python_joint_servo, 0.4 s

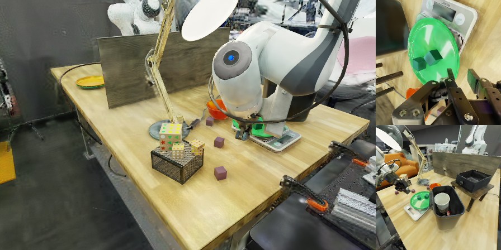R joints 19 16 10 -148 -69 131 66, 382 69 79, 24 -63 -74, -29 68 -68, 28. Camera 35 587 423, 68 -54 -49, -61 -79 1
arm.servo_j([0.327, 0.278, 0.175, -2.582, -1.199, 2.282, 1.154])
arm.gripper.move(0.028)

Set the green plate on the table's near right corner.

arm.servo_j([0.329, 0.281, 0.168, -2.591, -1.227, 2.305, 1.188])
